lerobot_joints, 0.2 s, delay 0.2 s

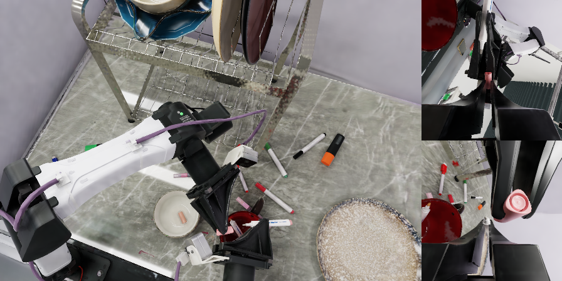R joints 72 70 29 19 61 -54, 230 -93 184, 97 19 -16, 21 -25 94, 11. L joints -34 115 97 -73 73 -24, 201 -24 231, -53 -80 -29, 19 -44 88, 11. Camera 169 -9 760, 32 11 -94, 33 -94 0
{"right_j1.pos": 72.3, "right_j2.pos": 70.5, "right_j3.pos": 28.7, "right_j4.pos": 19.3, "right_j5.pos": 60.5, "right_j6.pos": -53.8, "right_grip.pos": 13, "left_j1.pos": -34.5, "left_j2.pos": 114.6, "left_j3.pos": 97.0, "left_j4.pos": -73.1, "left_j5.pos": 73.0, "left_j6.pos": -23.6, "left_grip.pos": 13}

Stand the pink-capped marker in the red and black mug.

{"right_j1.pos": 72.2, "right_j2.pos": 70.6, "right_j3.pos": 26.6, "right_j4.pos": 19.0, "right_j5.pos": 62.4, "right_j6.pos": -53.5, "right_grip.pos": 0, "left_j1.pos": -34.4, "left_j2.pos": 114.9, "left_j3.pos": 97.6, "left_j4.pos": -75.2, "left_j5.pos": 74.5, "left_j6.pos": -23.4, "left_grip.pos": 0}
